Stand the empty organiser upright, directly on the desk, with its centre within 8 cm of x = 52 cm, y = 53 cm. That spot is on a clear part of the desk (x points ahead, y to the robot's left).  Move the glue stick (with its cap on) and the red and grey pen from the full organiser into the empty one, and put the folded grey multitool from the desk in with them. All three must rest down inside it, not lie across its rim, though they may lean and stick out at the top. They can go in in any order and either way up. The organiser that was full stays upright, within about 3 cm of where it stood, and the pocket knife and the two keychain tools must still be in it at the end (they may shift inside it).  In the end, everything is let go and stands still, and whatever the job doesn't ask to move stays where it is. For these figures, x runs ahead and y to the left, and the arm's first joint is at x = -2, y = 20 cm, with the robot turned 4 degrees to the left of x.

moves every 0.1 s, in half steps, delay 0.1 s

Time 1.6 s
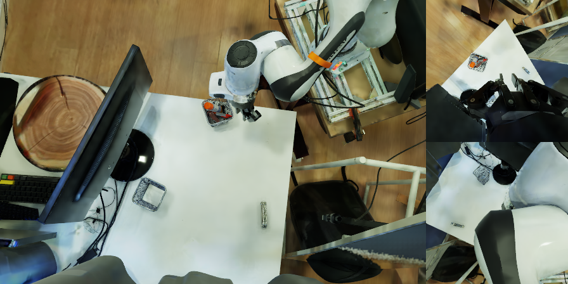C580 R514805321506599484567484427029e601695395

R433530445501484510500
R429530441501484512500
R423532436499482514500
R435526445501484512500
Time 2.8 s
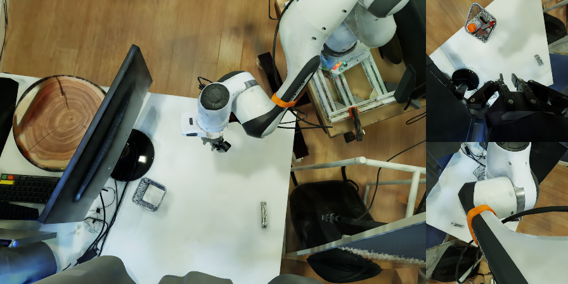C580 R489819299494598483580494440029e575702376

R431528441499484512500
R427530440499484512500
R420532432499482514500
R433526441499486512500
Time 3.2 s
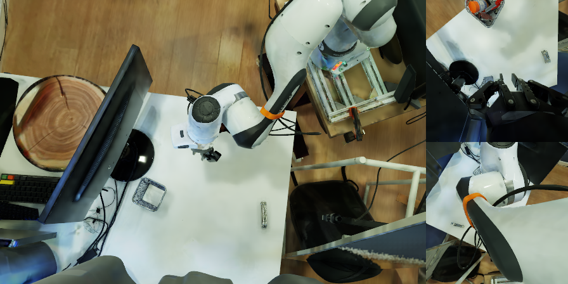C580 R480824292491598482583498444029e568707370

R431530439499486512500
R429532437499484514500
R420534432499482514500
R433528443501486512500
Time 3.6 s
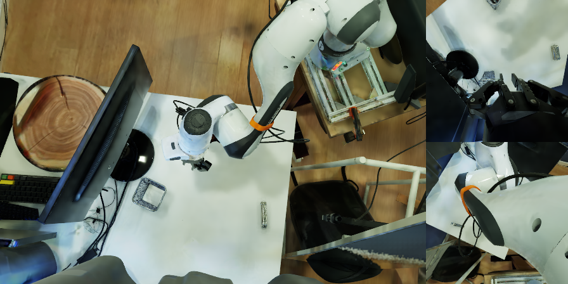C580 R472829284488597481586501449029e561713365

R431532441501486512500
R429536437501486512500
R424540432499486514500
R435534441499488512500
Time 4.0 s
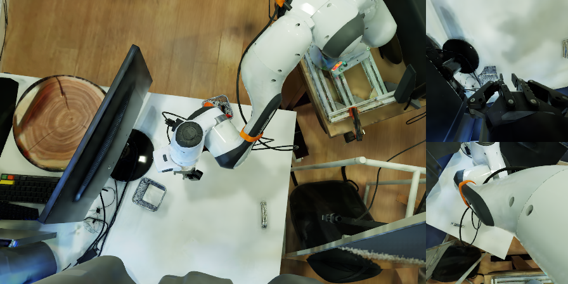C580 R465834277485597480588504453029e555720360

R439538445499490510500
R444536448501490510500
R446532452501492510500
R450526456501492510500
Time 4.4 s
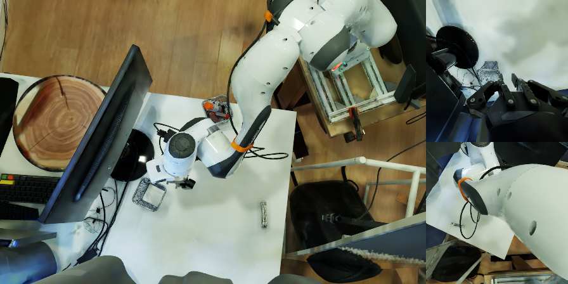C580 R459841271484596479590505456029e550728355

R457522461501492508500
R464514471501494508500
R468510476503494508500
R472508480503494508500
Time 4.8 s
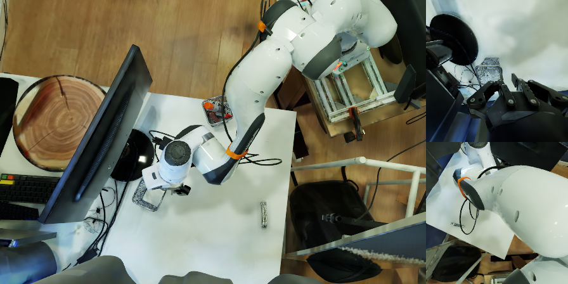C580 R456845267483596478590506457029e547734352

R476508482502494506500
R478508482502496506500
R479508484502496506500
R479508486502496506500
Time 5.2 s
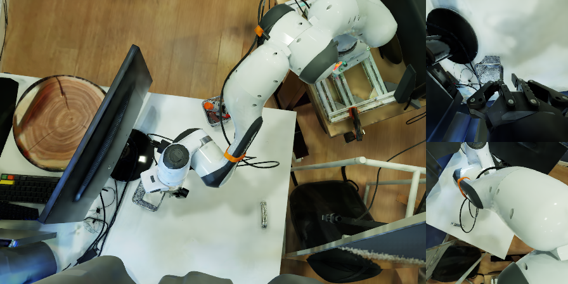C580 R454847264482596478590507457029e546737351

R481504489504496506500
R483500493504496504500
R486496495504496504500
R488494497504496504500
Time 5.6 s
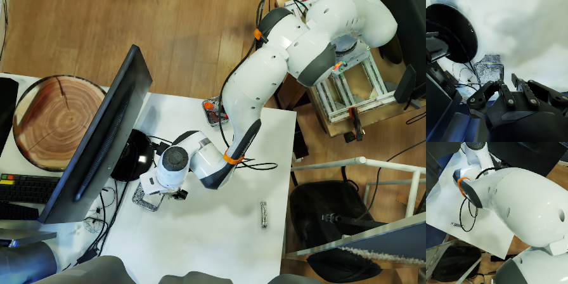C580 R453848263482596478590507458029e545739350

R490494499504496504500
R490494499504496504500
R494496498
R496496500
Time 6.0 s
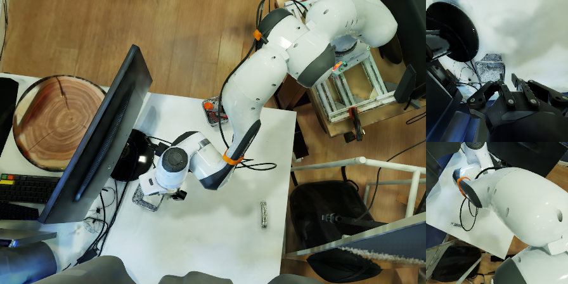C580 R452847263481596478591509459029e545739350

hold
hold
hold
hold
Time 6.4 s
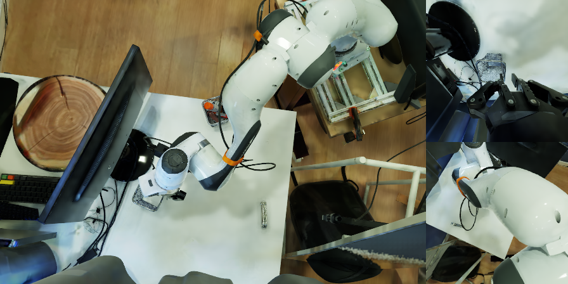C580 R452847263480596479591510459029e545741349

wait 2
R496514494
R491528489
R484550481
R480568476
R482566477
R482556479
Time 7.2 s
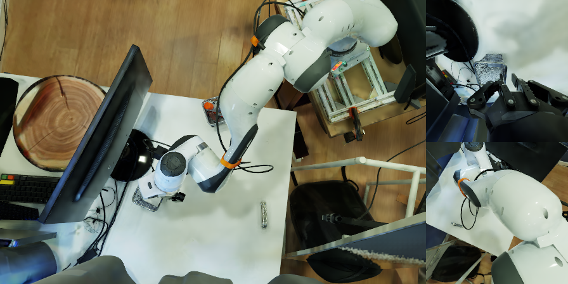C580 R451855261481596480591509460029e543746348

R485538485
R487522487
R489508491
R491500493
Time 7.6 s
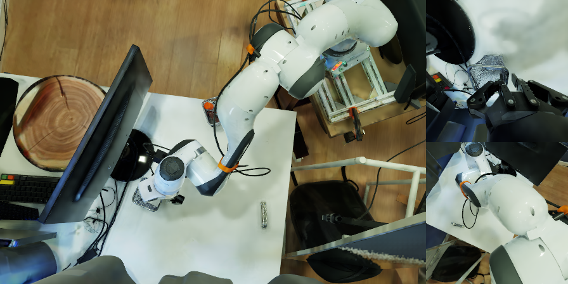C580 R450861260482596480591509460029e542752346

R494498494
R496498496
R496498496
R496500498
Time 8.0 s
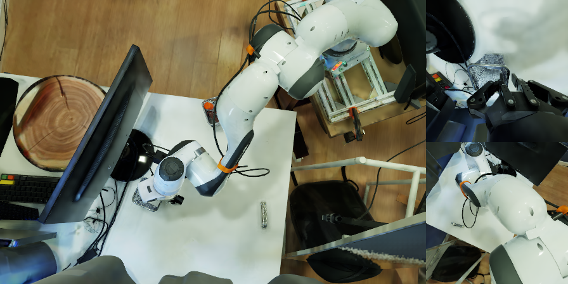C580 R449860260481596479591509460029e542752346

R498500498498500500470
R498502498498500500470
R498500498498500500473
R498500498498500500483
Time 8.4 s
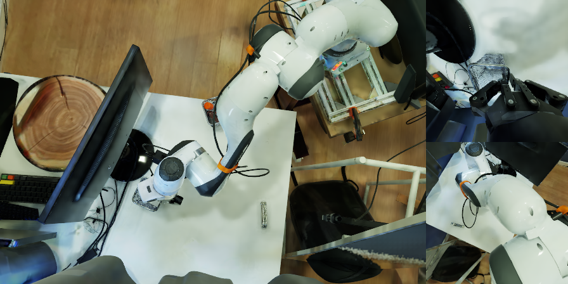C580 R449861260481596479591509460007e542752346

R498500498498500500493
R500500498498500500495
R500500498498500500495
R500500500498500500495
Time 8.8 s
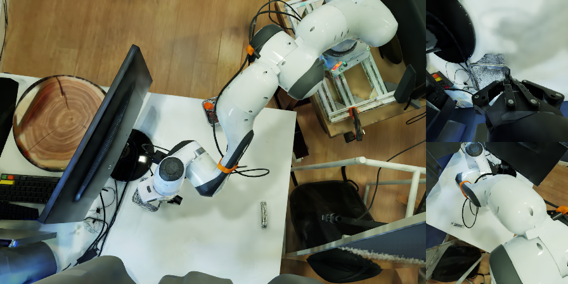C580 R449861259481596479591509460005e542753346

hold
hold
hold
hold
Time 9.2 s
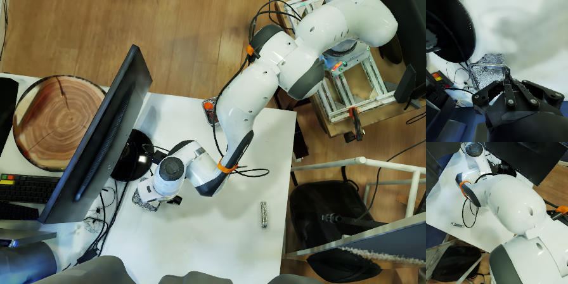C580 R448860259480596479591510459005e542752346

R502484500
R502466498
R529456506
R557448513
R568452519
R591462531
R604472540504504498495
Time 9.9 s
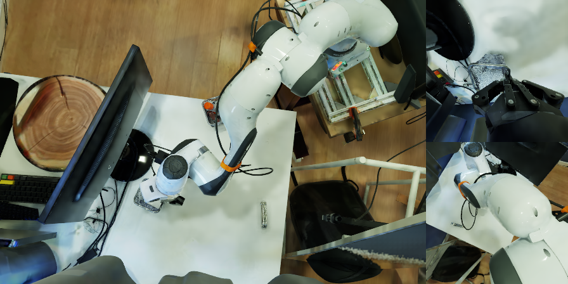C580 R453856259480595477591510461005e544746347

R616480547504506498495
R598482542504508498495
R598482548504508498495
R598480550504508500495
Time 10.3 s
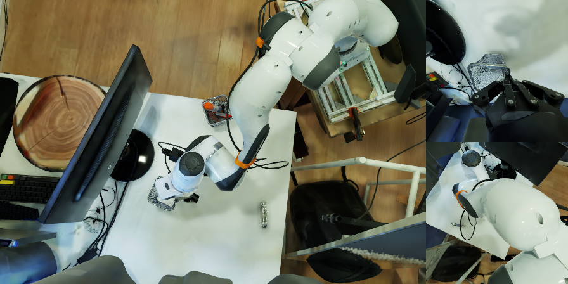C580 R466856261481595477592508461005e549737348

R605480556504510500495
R586478549504510500495
R588476549504508502495
R590476549504508502495
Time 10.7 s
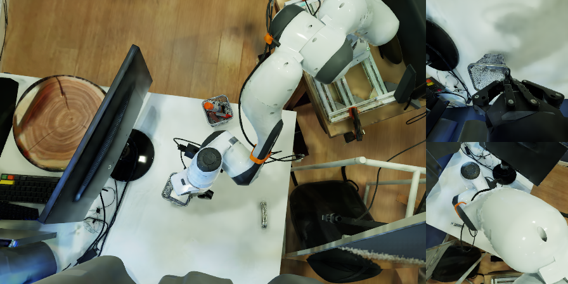C580 R477856264481596477591508460005e554730349

R592478551504508502495
R582478548504508502495
R572486542504508502495
R557492540502508502495
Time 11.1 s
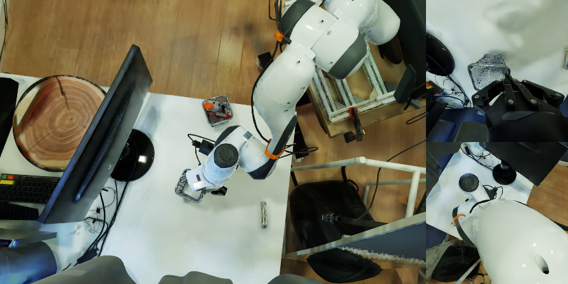C580 R489856268481596478591509459005e559725350

R549498536502508502495
R541498533502508502495
R530494528502506502495
R522494522502506502495
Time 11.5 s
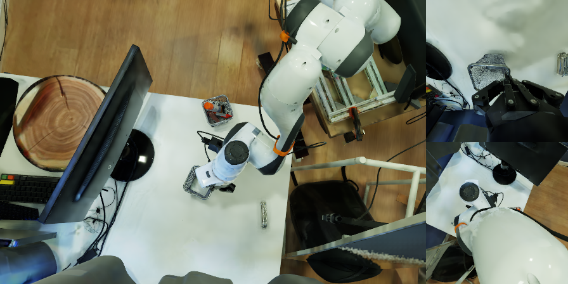C580 R494859270481596478591509458005e561723349

R514494519502506502495
R509498517502506502495
R507496515502506502495
R507500513502506502495
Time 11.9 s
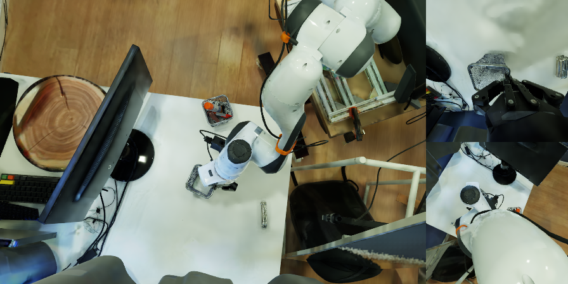C580 R495860271481596478590509458005e562723349

R507504513502506502495
R507502511
R507502511
R507502511
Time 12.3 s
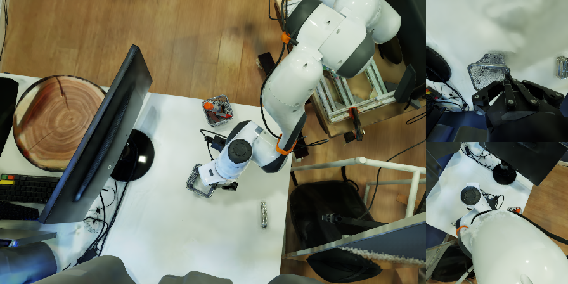C580 R495860272480596479590509458005e562723349

R507502511
R507502511502504500522
R507502511502504498522
R507502511502502498521
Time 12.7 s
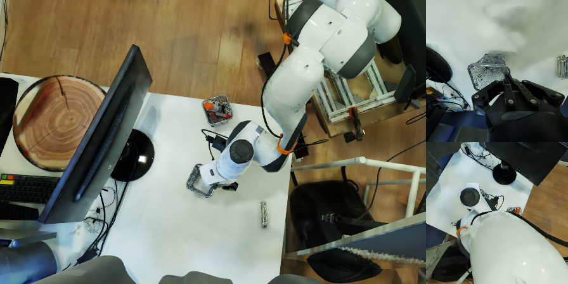C580 R496861272480596479589510456015e562723349

R502496506500500500512
R498490498
R498488496
R498490496
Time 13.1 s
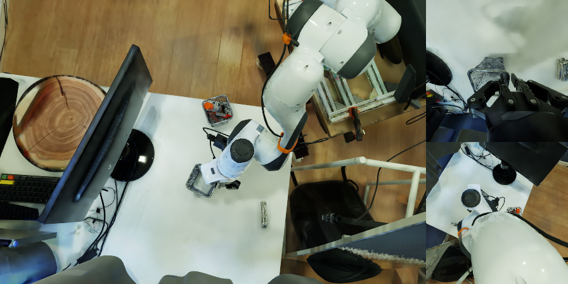C580 R496862273480596480589510456027e563722349

R498492498
hold
hold
hold
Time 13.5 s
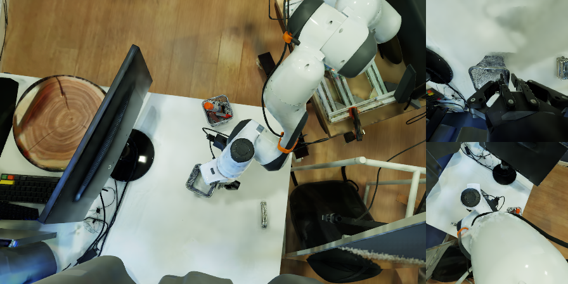C580 R496860273479596479589510456027e563722349

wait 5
R504484502
R506470506
R523436510498498500500
R539408515498496502500
R564424503494488506500
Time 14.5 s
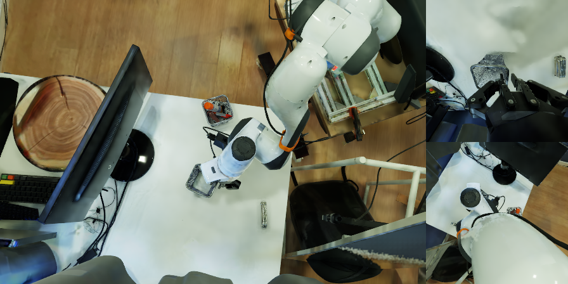C580 R497855273478595478589510456027e565718352

R588450491491482509500
R601480478487478511500
R604506472485476509525
R600522470485474507525
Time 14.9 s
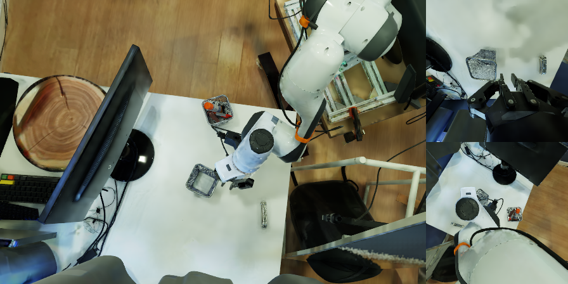C580 R510848270476592470593513466029e571713355

R592526469484472503523
R560518477490480503513
R552526474490478499500
R552534470492474497500
